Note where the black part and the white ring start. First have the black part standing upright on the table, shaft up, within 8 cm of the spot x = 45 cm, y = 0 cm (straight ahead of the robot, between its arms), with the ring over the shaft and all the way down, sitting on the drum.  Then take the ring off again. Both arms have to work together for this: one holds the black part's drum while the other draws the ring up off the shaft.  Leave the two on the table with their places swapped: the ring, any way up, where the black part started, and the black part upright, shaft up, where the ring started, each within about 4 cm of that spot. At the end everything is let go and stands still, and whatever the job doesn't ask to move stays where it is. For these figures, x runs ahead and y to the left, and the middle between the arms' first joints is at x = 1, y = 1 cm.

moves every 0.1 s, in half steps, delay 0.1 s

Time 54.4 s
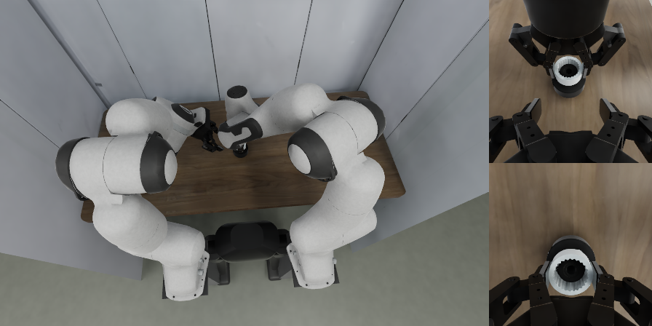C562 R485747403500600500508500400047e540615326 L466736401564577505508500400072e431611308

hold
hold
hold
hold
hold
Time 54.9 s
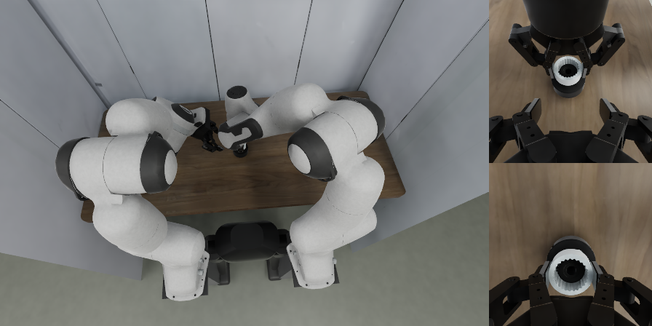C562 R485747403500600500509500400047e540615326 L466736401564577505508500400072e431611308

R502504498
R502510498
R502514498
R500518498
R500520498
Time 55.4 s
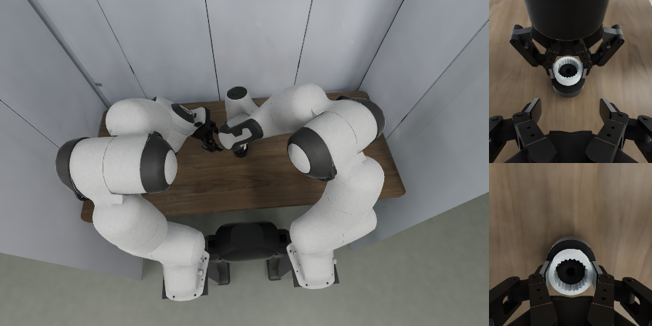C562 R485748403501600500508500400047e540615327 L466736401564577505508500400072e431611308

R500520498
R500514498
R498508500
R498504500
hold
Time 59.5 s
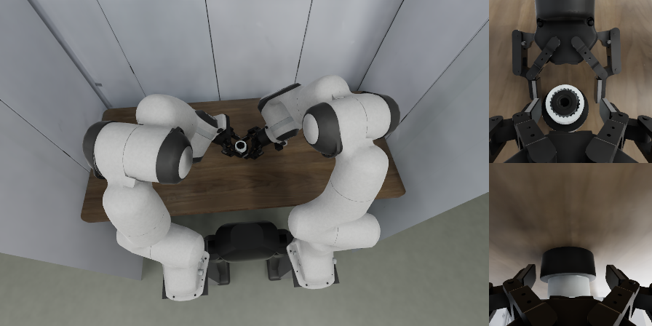C562 R486755402425566492508497400085e552620340 L485746402564577506508500400072e438614317

R484514503506500504500 L517522515
R488512505506500504500 L515520515
R492510506506500502500 L511516515
R494508506506502502500 L509514515
R496506506506502502500 L507510514
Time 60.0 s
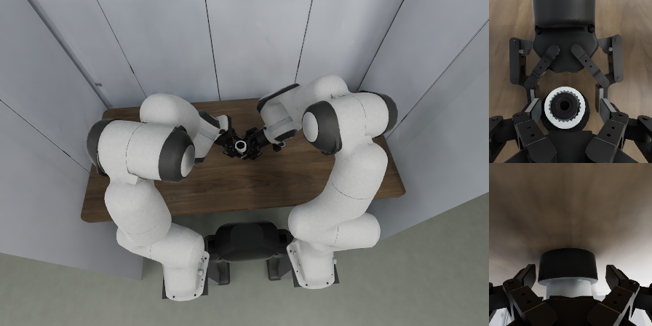C562 R485756402424565491509497400085e552621342 L486748402564577505508500400072e439615319

R496506506506502502500 L507510514
R498506504508500500500 L507510512
R498506504506500500500 L507510512
R500504502 L506508508
L504506504
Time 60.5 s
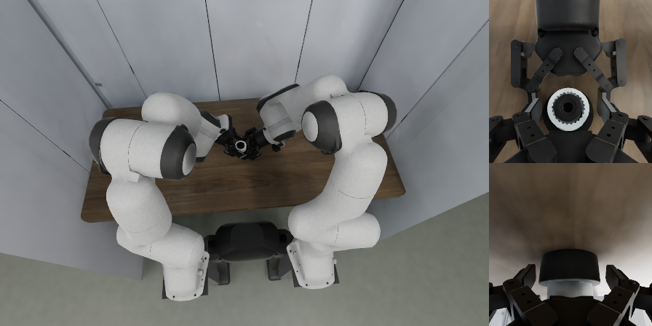C562 R484757402424565493508499400085e552622342 L487749403564577505508500400072e440616320

R504500502 L500502502
R504500502
L498496500
L498496498
L498496498
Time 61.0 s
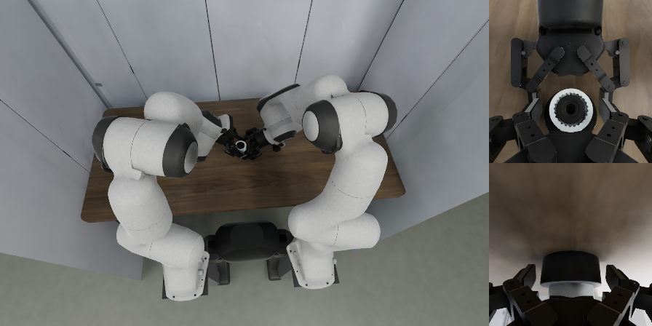C562 R484757403424565494508500400085e552622342 L487750404564577505508500400072e440616322

L498496498
L498496498
L498496498
L498496498
L498496498
L500496496
L500496496
R500500500500500500460 L500496496500500500460
R500500500500500500460 L500496496500500500460
R500500500500500500460 L500498496500500500460
R500500500500500500460 L500500494500500500460
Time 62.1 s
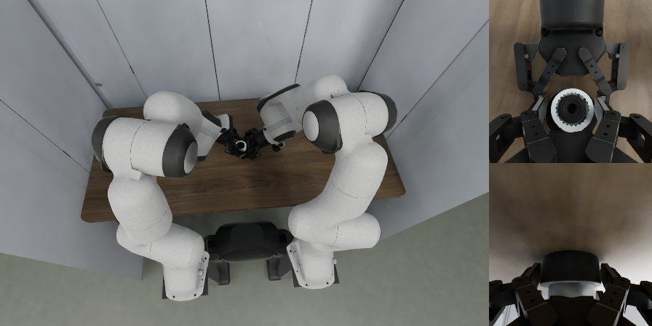C562 R484757403424564494508500400070e552622342 L487749404564577505508500400056e440616321

R500500498500500500460 L498500494500500500460
R500500498500500500460 L498502498500500500460
R500500498500500500460 L498502498500500500460
L498502498500500500460
hold
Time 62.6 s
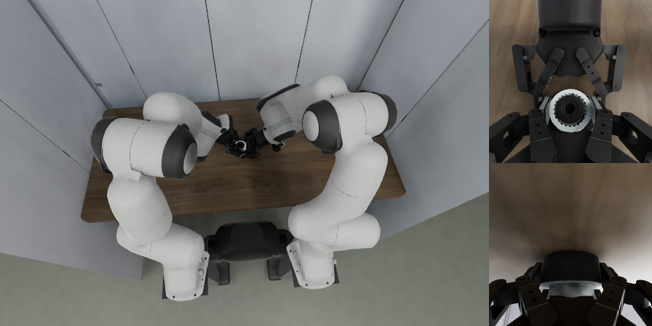C562 R484757403424565494508500400067e552622342 L487749404564577506508500400047e440616321

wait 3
L500492498
L500482500
L500472500
L500462500
L500456498
L500454498
L500454498
L500454498
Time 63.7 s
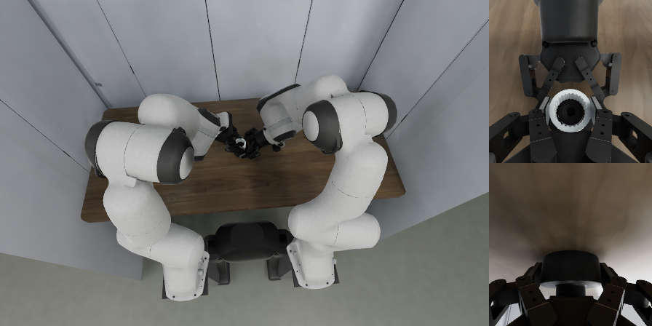C562 R484757403424564494508500400067e552622342 L487744404564577507508503400047e439614317

L492452496494498500490
L484450493494498500490
L459464486492500500490
L437476480492500500490
R506486498 L417494477492500498490
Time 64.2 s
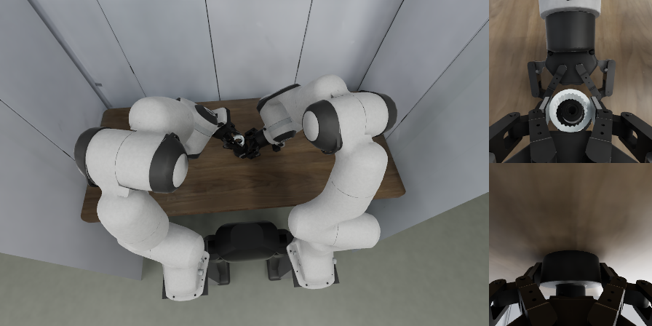C562 R484757403424564494508500400067e552622342 L484738404563577508508504400047e436612311

R512470499 L405506475492500498490
R516464501 L417508477494500498490
R536446506 L417512477
R555434511 L419512479
R565434512 L425510480498506498490
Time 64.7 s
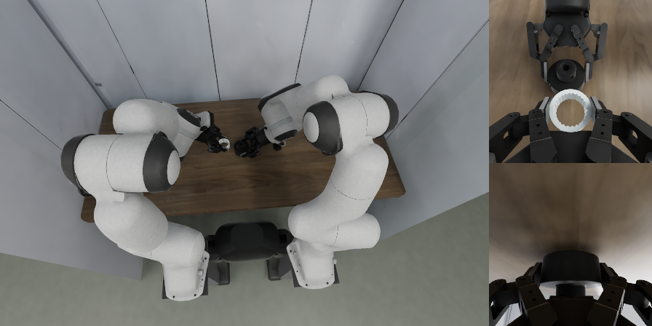C562 R486754404423564495508502400067e553620340 L466741400563577508511502401047e432611309

R581444515 L425510482498506498490
R591458515494500498490 L427512482498504498490
R597470518492500498490 L425514484
R576478510492500498490 L445510487496504498490
R575486514492498498490 L451520489496506498490
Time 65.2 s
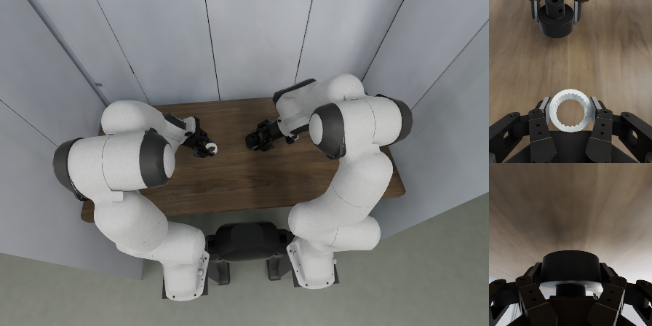C562 R500748408423564496507503400067e556618335 L454743397563578508511502401047e430611309

R575490518494498500490 L454530491496506498490
R577490524494498500490 L456538492496506498490
R565492526494498500490 L462538494494504498490
R551506523494498500490 L472538498494504498490
R535518518494496500490 L482536503496504498490
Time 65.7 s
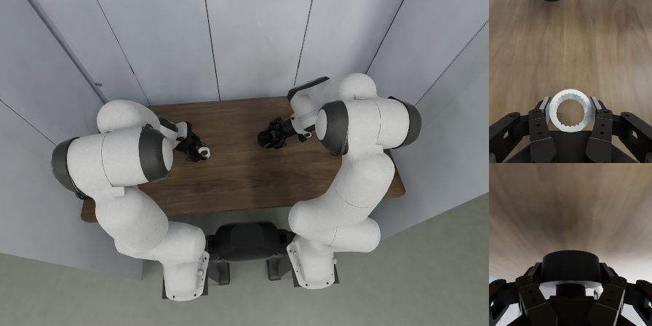C562 R513748411424565497506502400067e559618336 L446748394562578508510502401047e428612312

R525528513494496500490 L488534507496504496490
R521528513494494502490 L489530511
R521526513496494502490 L489526515
R519518515496494500490 L491520518
R515516515 L493518520
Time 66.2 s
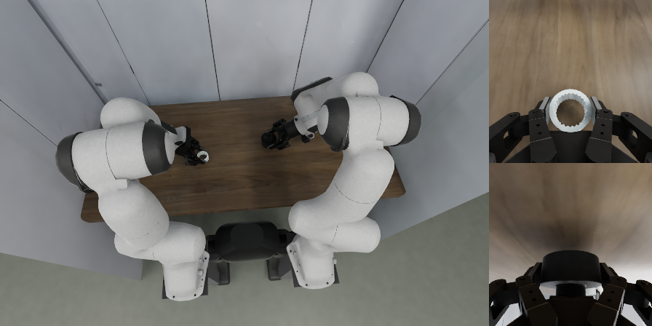C562 R516752412424565496506501400067e561620339 L445753392562578506509501400047e428613316

R513516513 L495516520
R511516511 L495518520
R511520511 L495520520
R511516511 L495518520
R511512513 L495514520
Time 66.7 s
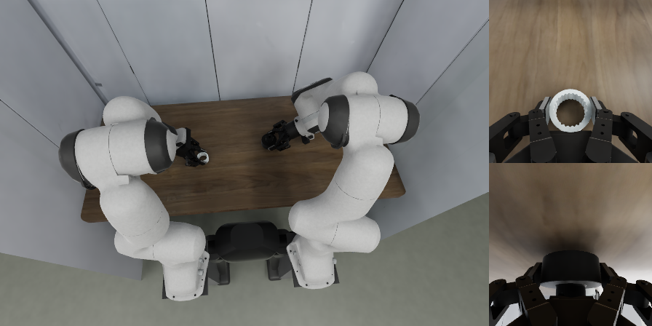C562 R517755412423564495507500400067e562622342 L444755392563578506509501400047e428614318

R511506515 L495510520
R511504515 L495506520
R513502513 L495506520
R511502513 L497504516
R511502511 L499504512
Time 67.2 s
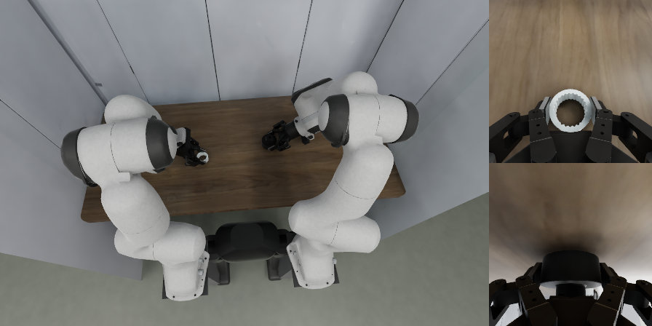C562 R517756413424564494508500400067e563623343 L443756394563577506509501400047e428615320

R508502508 L502504506
R504502504
hold
R496498498 L502498496
R496496498 L500498496
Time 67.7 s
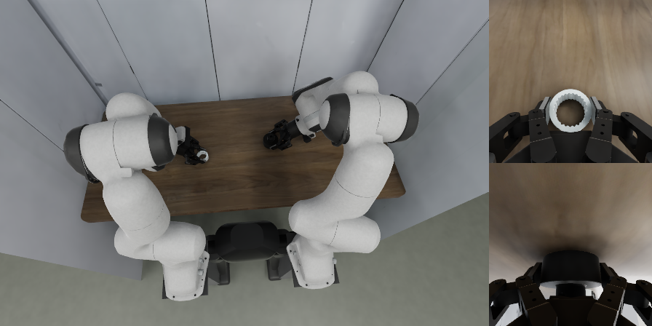C562 R519757414424565493509500400067e563623344 L444757395564577505508500400047e428616322

R496496498 L500498496
R496496498 L500498496
R496496498 L500498496
R496496498 L500498496
R496496498 L500498496
R498496498 L500498496
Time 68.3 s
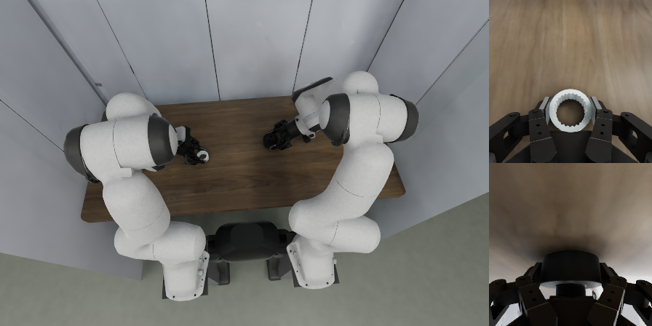C562 R518757414424565493508499400067e563623344 L444757395564577505508500400047e428616322

R498496498 L500498496
R500496498 L500498496
R500496498502500502518 L500498496500500502538
R500496498502500500518 L500498496500500502538
R500496498502502500518 L500498496500500502538
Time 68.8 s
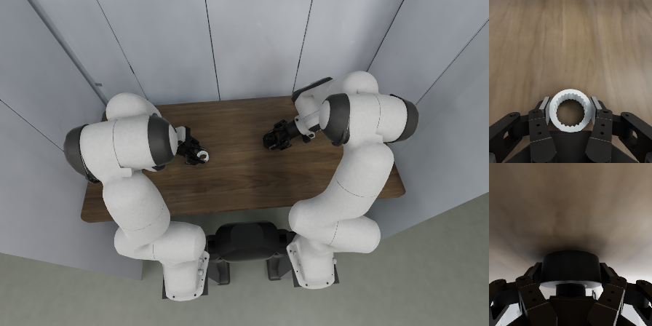C562 R518757414424565493508499400070e563623344 L444757395564577505508500400050e428616322

R502496500502502500512 L498498500500500502531
R500498498 L498496502502500502522
L498498504502500502515
L498498502500500502506
hold
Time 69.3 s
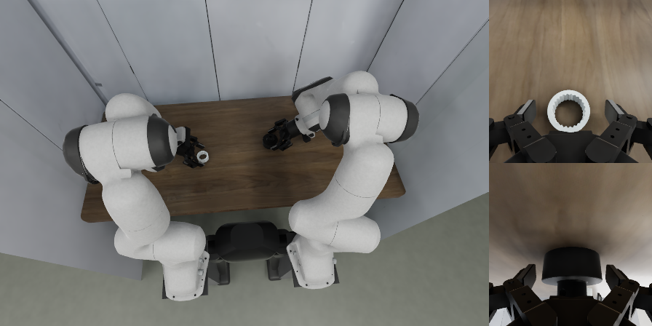C562 R518756414424565493508499400085e563623344 L444756395564576506508500400085e428616321

hold
hold
hold
hold
hold
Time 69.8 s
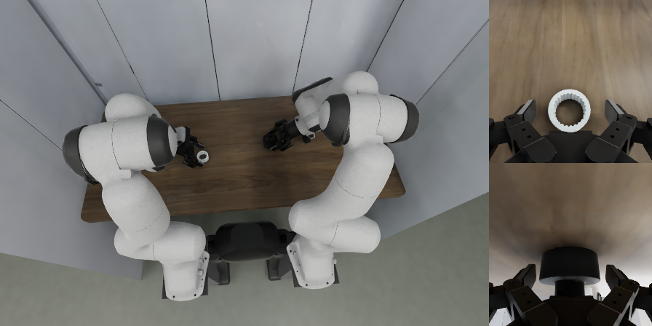C562 R518756413424564494507499400085e563623343 L444756395564577506508501400085e428616321

hold
R512488503 L492486500
R522474503 L484470499
R534444504 L476438501
R540416500 L468408500
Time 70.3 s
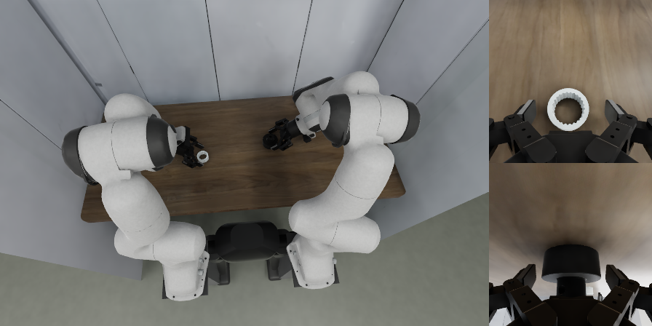C562 R519755414424565495507501400085e563622342 L443755394563578504507500400085e428615319

R534396496 L474384499
R527384489494496498500 L484370493500498492500
R517398485492496498500 L495384490500498492500
R509414482492496496500 L501402486500498492500
R507450480490498495500 L503438484498498494500
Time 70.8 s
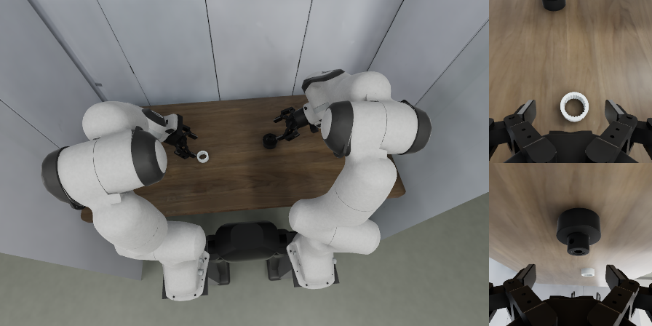C562 R523737416422563497507504400085e561616332 L439737396561579506508501400085e426611306

R507478480490498495500 L503468484496500494500
R509498480488498495500 L501488484496500494500
R509506482488496497500 L501496486496500494500
R509506486490496497500 L499498488496500494500
R509504488490496497500 L498496492496500494500
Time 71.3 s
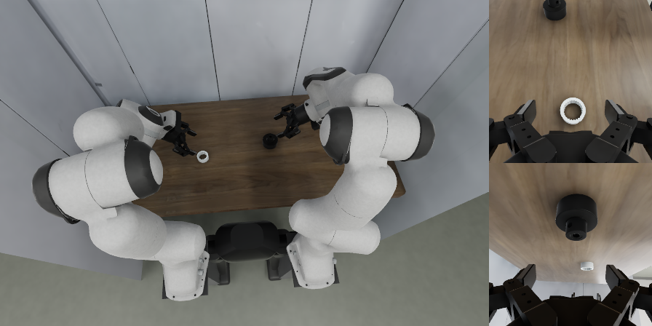C562 R523732415423564497507504400085e560614327 L439732395562578507509502400085e426610300

R506502494492498498500 L498494494496500494500
R504500498 L498494498
L498496502
R500498506 L500496504
R498498508 L500498506
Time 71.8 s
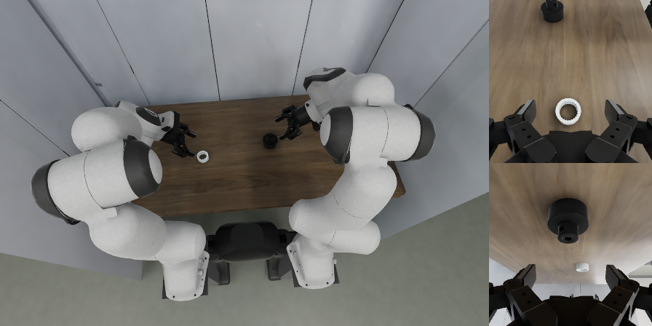C562 R524732413424565494508499400085e560614327 L439732394564577506509500400085e425610300

R498500508 L500498506
R498502506 L500500504
R498504502
R498504502
R498504502
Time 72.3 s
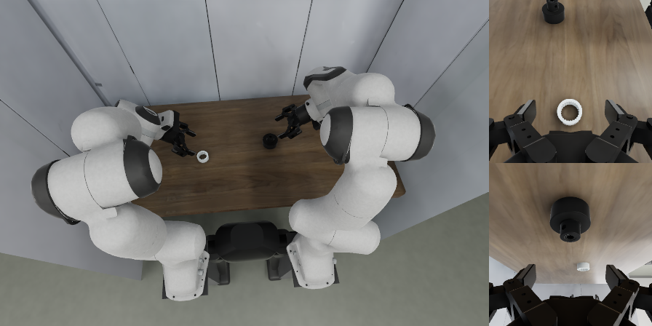C562 R524732414424565494508500400085e560614327 L439731394564577506509500400085e425610300

hold
hold
hold
hold
hold
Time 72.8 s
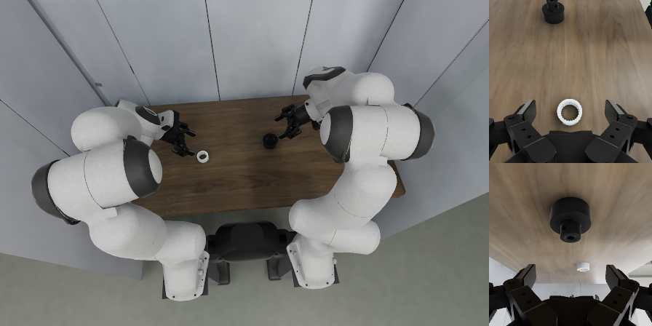C562 R524732414424564494508499400085e560614328 L439731394564577506509500400085e425610300

hold
hold
hold
hold
hold
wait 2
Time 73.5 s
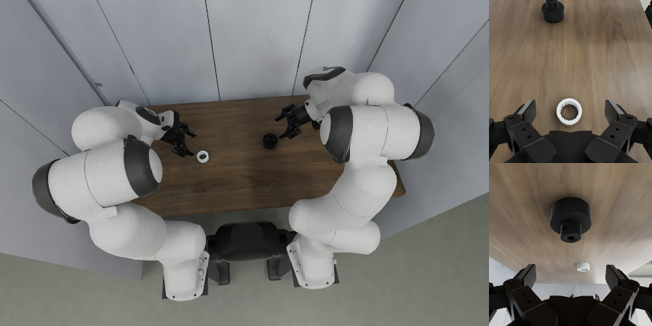C562 R524732414424564494508499400085e560614328 L439732394564577505509500400085e425610300

hold
hold
hold
hold
hold
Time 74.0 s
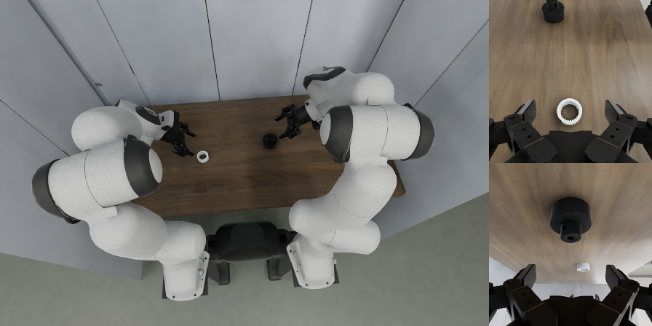C562 R524732414424564494508499400085e560614328 L439731394564577506509500400085e425610300

hold
hold
hold
hold
hold
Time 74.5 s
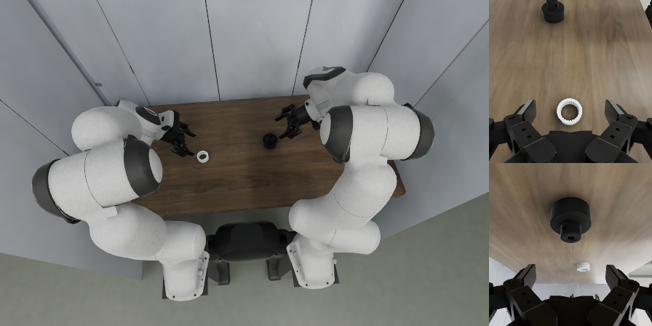C562 R524732414424564494508499400085e560614328 L439731394564577506509500400085e425610300

done
